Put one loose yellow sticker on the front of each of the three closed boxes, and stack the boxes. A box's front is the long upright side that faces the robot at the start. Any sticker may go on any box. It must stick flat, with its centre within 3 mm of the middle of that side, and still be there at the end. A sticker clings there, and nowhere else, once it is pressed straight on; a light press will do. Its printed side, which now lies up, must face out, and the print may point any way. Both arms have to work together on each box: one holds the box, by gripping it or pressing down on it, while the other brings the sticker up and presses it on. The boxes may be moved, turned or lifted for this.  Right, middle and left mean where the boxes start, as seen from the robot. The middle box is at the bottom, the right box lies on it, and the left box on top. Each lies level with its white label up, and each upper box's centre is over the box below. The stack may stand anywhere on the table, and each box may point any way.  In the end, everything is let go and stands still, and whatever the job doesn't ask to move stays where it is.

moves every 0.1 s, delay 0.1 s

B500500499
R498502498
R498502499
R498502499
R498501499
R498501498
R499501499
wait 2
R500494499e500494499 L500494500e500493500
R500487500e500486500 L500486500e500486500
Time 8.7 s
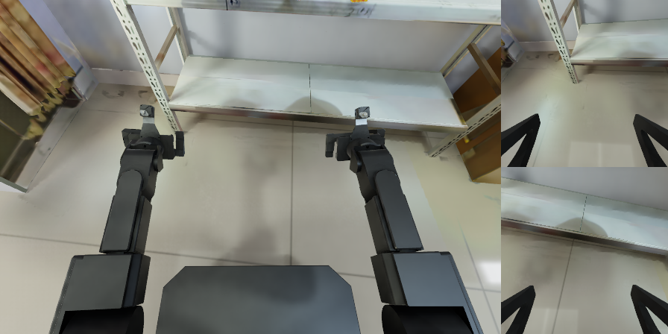C560 R570630351506552585599486502099e579608233 L436628350489551585599514505099e433608232

R500480500e500480500 L500480500e500480500
R500474500e500474500 L500474500e500474500
R500469500e500470500 L500470500e500470500
R499466500e500466500 L500466500e500466500
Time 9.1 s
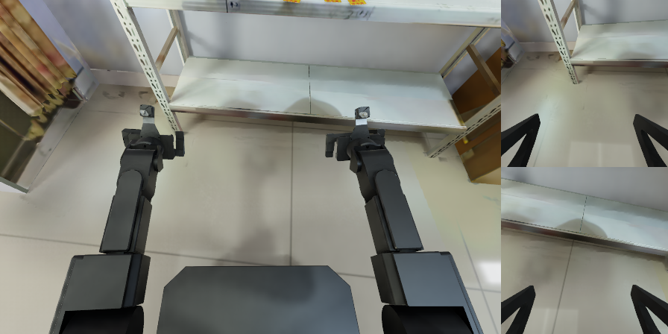C560 R572627352506552585599486501099e580605235 L438625352489551585599514504099e435605234

R500462500e499462500 L500461501e501462500
R499458501e498458499 L501459501e501458500
R499458501e498454499 L500459501e501454499
R500458501e498450499 L500459501e501450499
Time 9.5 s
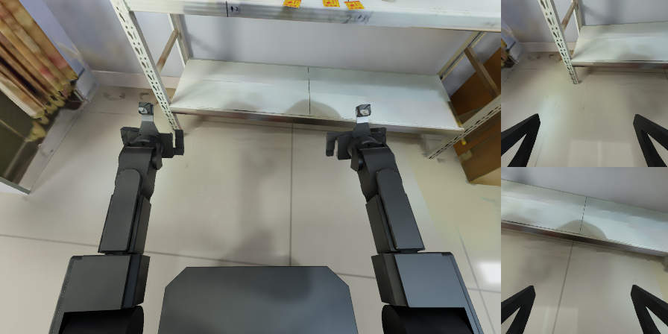C561 R569627350507553585599487500099e577608232 L436625350490552585599514504099e431608232

R500458501e498447499 L500458501e502446499
R502458501e498443498 L500458502e503443499
R503457502e498439498 L500457502e504439499
R503456502e497435498 L500457503e506435499
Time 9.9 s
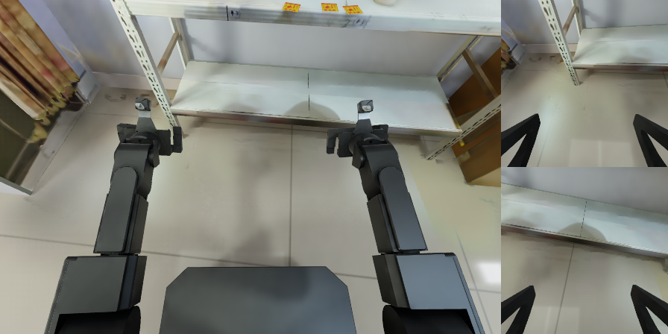C559 R567620355505553584599487502099e578604238 L435618354489552584599514505099e431604236

R502462502e495438498 L501463504e507439499
R502469503e494442498 L501470504e508442498
R503468502e494438497 L501469502e508438497
R503472501e494441497 L501473501e508441497
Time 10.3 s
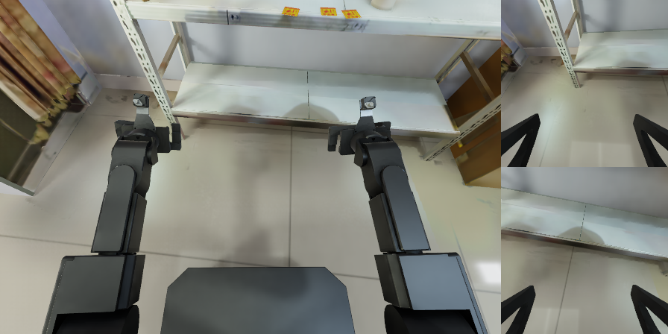C560 R570621351506552585599487501099e580607234 L438619352490551585599514504099e432607235

R503468502e494437497 L501469502e508437497
R503471501e494440497 L500472501e508440497
R502467502e494436497 L500468502e508436497
R503470501e494439498 L500471502e508439497
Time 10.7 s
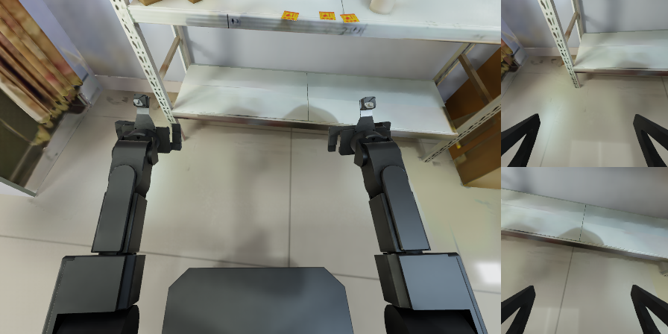C560 R569621352505553585599487502099e580606236 L436618352489552585599514505099e431606234

R502472502e494442497 L500473502e508442497
R503469502e494438497 L500470502e508438497
R503472501e494441497 L500473501e508441497
R503467502e494437497 L500468502e508437497
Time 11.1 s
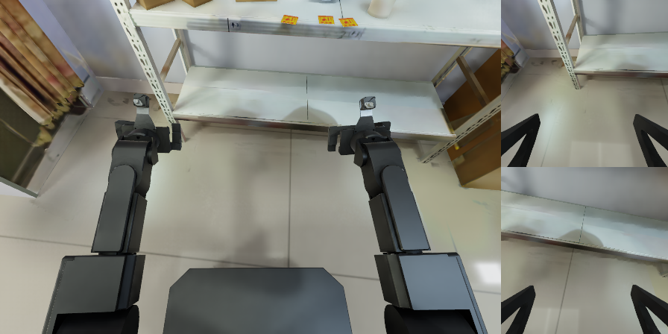C560 R568617348504552585599487503099e581602231 L436614345488551585599514506099e432602228

R503471501e494440497 L500472501e508440497
R503467502e494436497 L500467502e508436497
R503470502e494439497 L500471502e508439497
R503472502e494442497 L500473502e508442497
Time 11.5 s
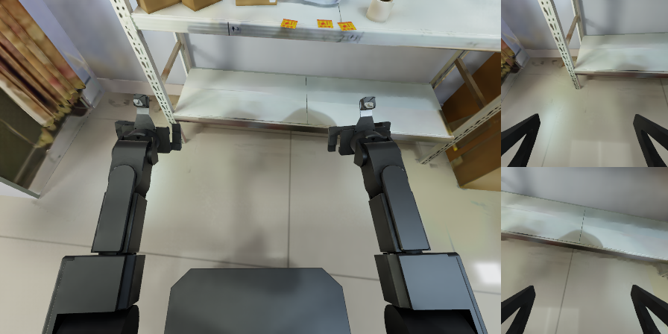C560 R571618350505553585599487502099e582603234 L438616349489552585599514505099e434603232

R503469502e494438497 L500470502e509438497
R503471501e494441497 L500473501e508441497
R503468501e494437497 L500469502e509437497
R503471501e494440497 L500472501e509440497
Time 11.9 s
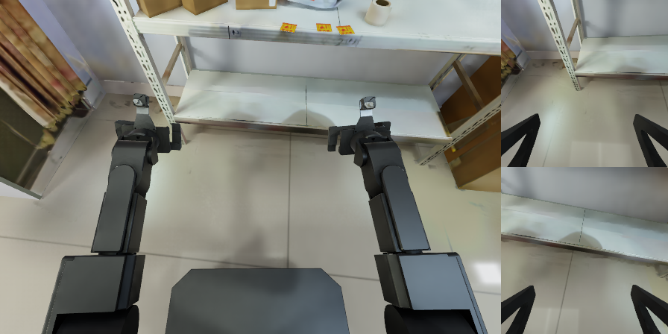C560 R565620355506553585599487501099e576605238 L433617355489551585599514504099e427605237

R503467502e494436497 L500468502e509436497
R503470501e494439497 L499471502e508439497
R503472502e494442497 L500474502e509442497
R503469502e494438497 L500470502e508438497
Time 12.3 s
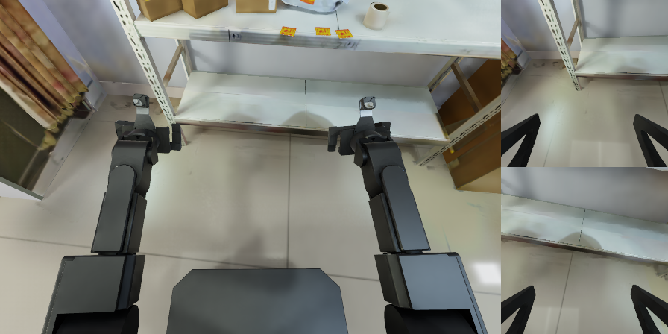C560 R571621352505552585599487502099e582607235 L438619350488551585599514505099e434606233

R503472501e494441497 L500473501e508441497
R503468501e494437497 L500469502e509437497
R503471501e494440497 L500472501e508440497
R503467502e494436497 L500468502e509436497
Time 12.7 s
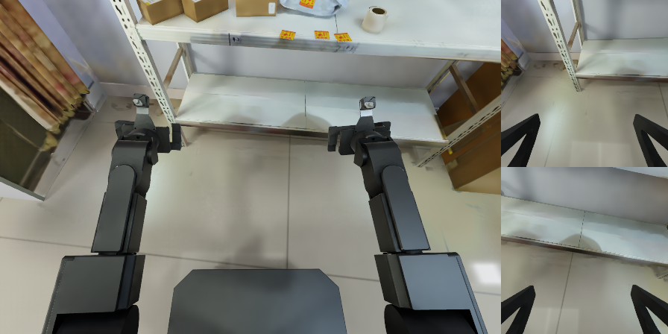C560 R572624348506553585599487501099e583609232 L440622348489551585599514504099e435609231

R503470501e494439497 L500472502e509439497
R503473502e494442497 L500474502e509442497
R503469502e494438497 L500470502e508438497
R503472501e494441497 L500473501e508441497
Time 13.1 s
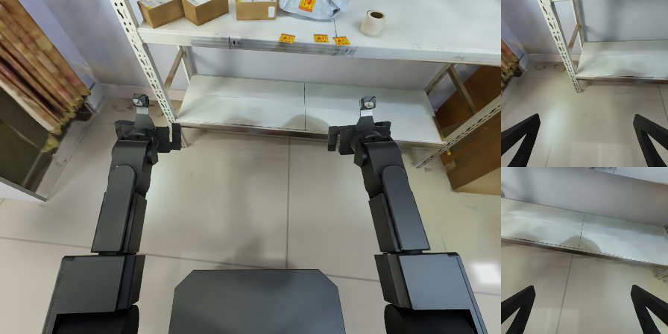C560 R569619351505552585599487502099e580605234 L436617350489551585599514505099e431604233

R503468501e494437497 L500469502e509437497
R503471501e494440497 L500472501e509440497
R503467501e494436497 L500468502e509436497
R503470501e494439497 L499471502e508439497
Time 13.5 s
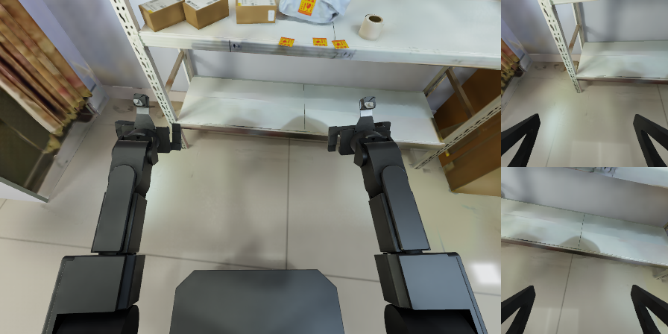C559 R572620351506553585599487501099e582605235 L439617352489552585599514504099e434605234

R503473502e494442497 L500473502e509442497
R503469502e494438497 L500470502e509438497
R503472501e494441497 L499473501e508441497
R503468501e494437497 L500469502e509437497
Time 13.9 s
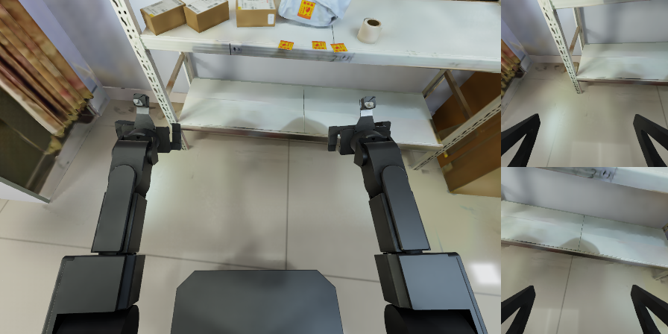C560 R568619351505552585599487502099e579605234 L435617350489551585599514505099e430605233

R503471501e494440497 L500472501e509440497
R503467501e494436497 L500468502e508436497
R503471501e494439497 L499471502e508439497
R503473502e493442497 L500474502e509442497
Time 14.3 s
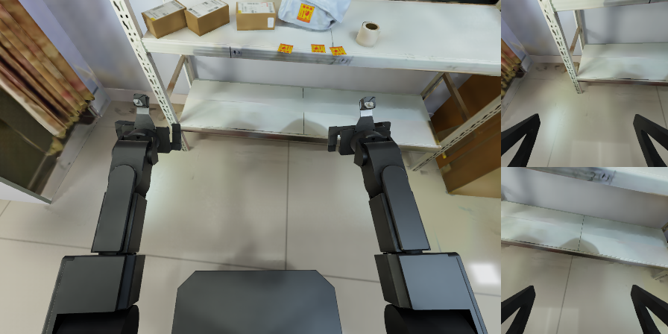C560 R569621349506553585599487500099e579606233 L437619350490552585599514503099e431606233

R503470501e493438497 L500470502e509438497
R503472501e494441497 L499473501e508441497
R503468501e494437497 L499469502e509437497
R503472501e494440497 L500472501e509440497
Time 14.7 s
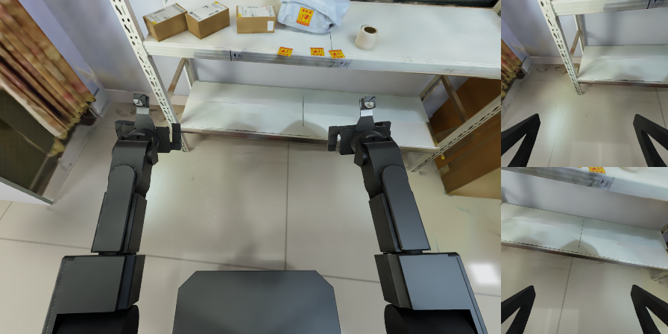C560 R572625350506553585599487501099e583610233 L440623350489551585599514504099e435610232

R503467502e493436497 L499468502e509436497
R503470501e494439497 L499471502e509439497
R503473502e493442497 L499474502e509442497
R503469502e494438497 L499470502e509438497
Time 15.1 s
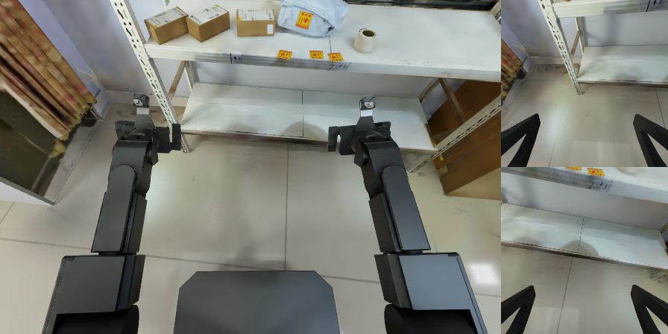C559 R570620353506552585599487501099e580606236 L438618354490551585599514504099e431605236

R503472501e494441497 L500473501e509441497
R503468501e493437497 L500469502e509437497
R503472501e494440497 L499472501e509440497
R503468501e493436497 L500468502e509436497
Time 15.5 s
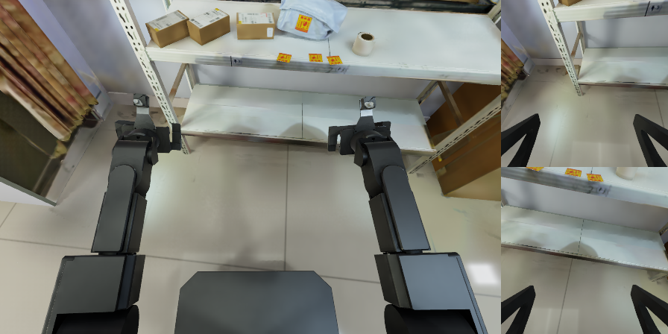C561 R569622350506553585599487501099e579607233 L436620349489551585599514504099e431607232

R503471501e494439497 L499471501e509439497
R503473502e494442497 L500474502e509442497
R503470501e494438497 L499470502e509438497
R503472501e494441497 L499473501e509441497
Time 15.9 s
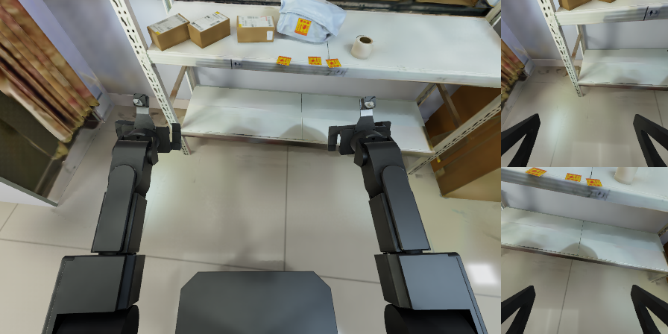C560 R570622355506552585599487501099e580608238 L437620354489551585599514504099e432607237

R503468501e494437497 L500468502e509437497
R503472501e494440497 L500472501e509440497
R503468501e494436497 L500468502e509436497
R503471501e494439497 L500471502e509439497
